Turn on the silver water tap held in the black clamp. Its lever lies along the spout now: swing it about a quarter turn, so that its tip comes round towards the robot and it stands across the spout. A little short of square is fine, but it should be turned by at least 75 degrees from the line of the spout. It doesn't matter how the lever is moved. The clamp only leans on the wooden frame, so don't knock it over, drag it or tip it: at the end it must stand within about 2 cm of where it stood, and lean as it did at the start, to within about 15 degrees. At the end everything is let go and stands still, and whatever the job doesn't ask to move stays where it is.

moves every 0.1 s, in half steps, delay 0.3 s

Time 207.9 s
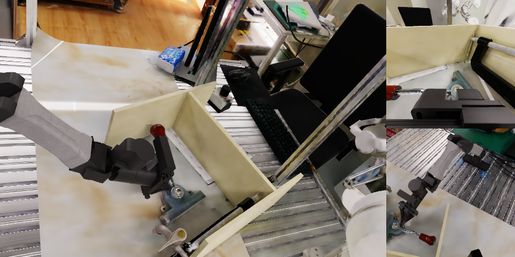C544 R550689373590534527528502404000

R493518492499502505500
R493518492499502505500
R493518492499502505500
R494518494
R494518494
R494518494
R494516494
R494516494
R494516494
R494516494
R494516494
R494516494
R492516495
R493516497
R493516497
R493516497
R493516497
R493516497
R493516497
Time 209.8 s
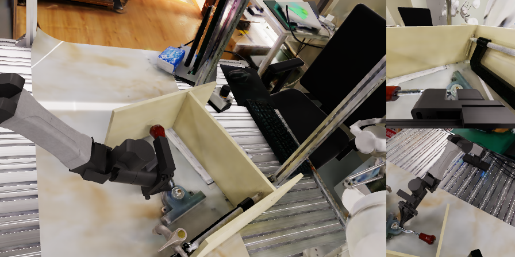C544 R550689373590534527528502404000

R499512494
R504510488
R511508479
R517508474
R518508472
R517508478
R510508489500498504500
R508508498500496504500
R507508503500494504500
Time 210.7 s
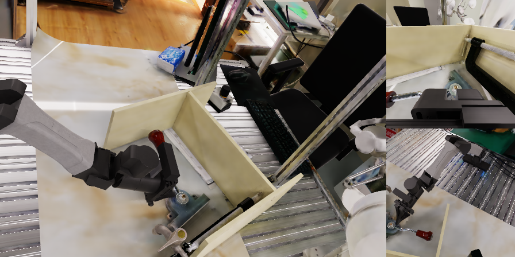C544 R553689367591534525526501403000

R508508502500494504500
R505508504500494504500
R503508505501494506500
R505508504501494506500
R504508507500494504500
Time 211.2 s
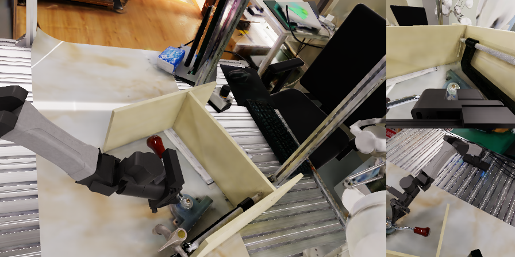C544 R556689363591534524525501403000

R501508509502494503500
R497508514502494503500
R497508514502494503500
R497508514502494503500
R497508514502494503500
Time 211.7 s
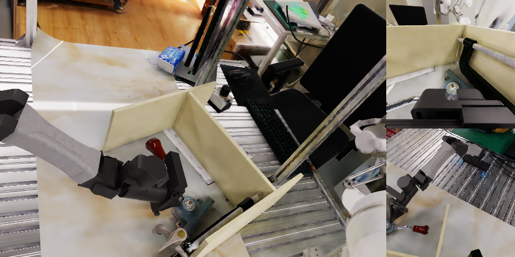C544 R557689362591535524525501403000

R497508514502494503500
R498508515502494503500
R498508515502494503500
R496508516502494503500
R497508514502494503500
R497508514502494503500
R498508515502494503500
R478496513501494502500
R460482510503492501500
R438470526502488499500
R426454545504484500500
R425446566507480496500
R431438595508474490500
R438430617510470485500
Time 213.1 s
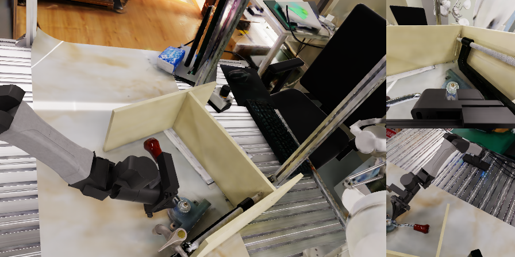C544 R552689359591534523524500403000

R441424631510468482500
R460424627510468482500
R464420641512466481500
R481416626514468480500
R505382605515472467500
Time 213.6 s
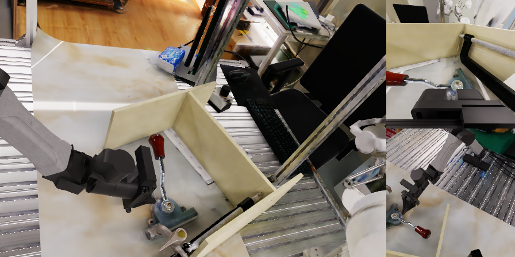C544 R539689362591535523525499403000

R511376596516474469500
R511376596516474469500
R511376596516474469500
R511376596516474469500
R513378588515474470500
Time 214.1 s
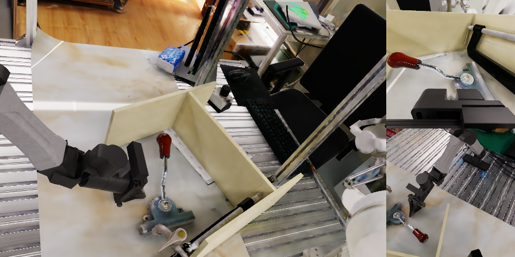C544 R533695366588540525528500404000

R505378586513478467500
R498384567512484465500
R510408559509492469500
R521440550505498478500
R527460537504502484500
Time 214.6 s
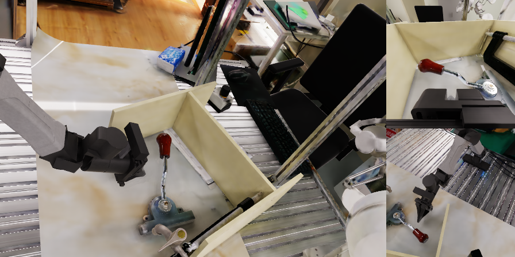C544 R530688382585535539540504409000

R540464523502506485500
R549474508502508487500
R553486498501510490500
R548504494499510494500
R536518494497508499500
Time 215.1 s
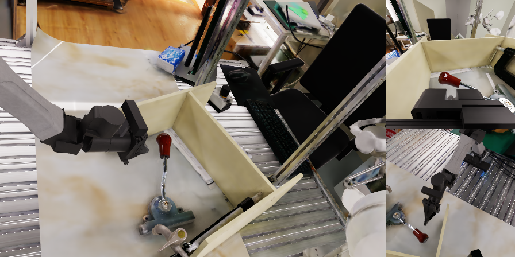C544 R530679394585526546546504412000

R530520496497508499500
R531516497497506499500
R533510496498506497500
R535508495500506496500
R535508495500508496500
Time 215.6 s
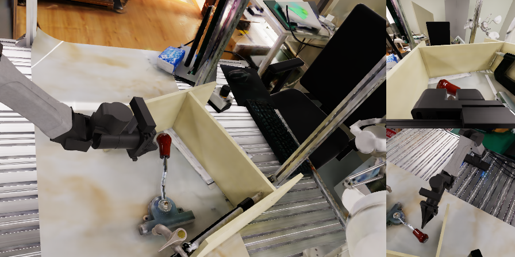C544 R535677396586525545545503411000

R530510491498508497500
R524510490498506497500
R521510488498506497500
R521510488498506497500
R521510488498506497500
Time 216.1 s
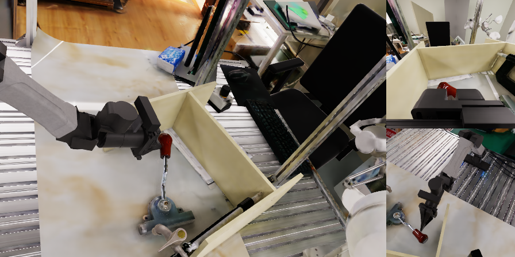C544 R538677397586525544545504411000

R521510488498506497500
R519508489498506497500
R512506488498504497500
R508500490
R506494494
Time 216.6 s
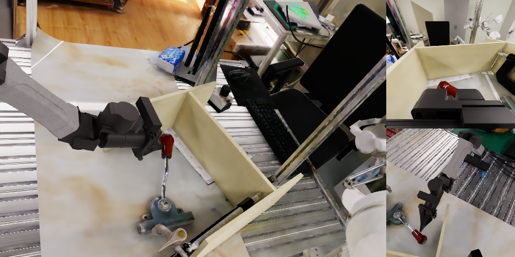C544 R539678397586525544544503410000

R505490497
R504490500
R504492500
R504490500
R503492501
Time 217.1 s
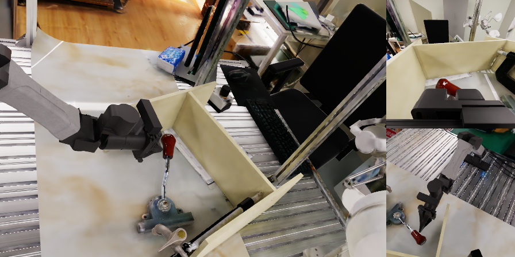C544 R539680397587526543543503410000

R503494501
R501496502
hold
hold
hold
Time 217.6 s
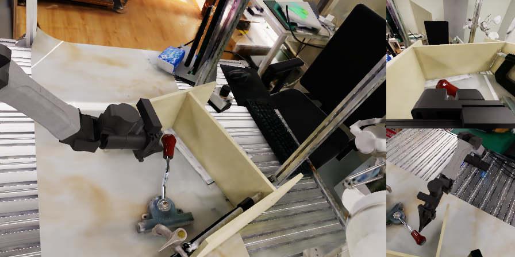C544 R540679397587524543543502410000

hold
R488500491511504507500
R475496482522508513500
R466494474535514519500
R458490465541516525500
R465468465546520521537
R477446470550522517537
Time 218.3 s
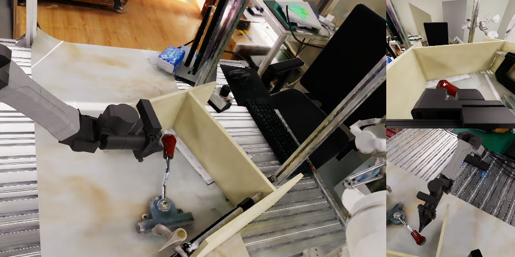C544 R539680397587524542542507409000

R484440477552522513530
R487446482553522515508
R488460484553524517500
R490468483552524520500
R491468485551526518500
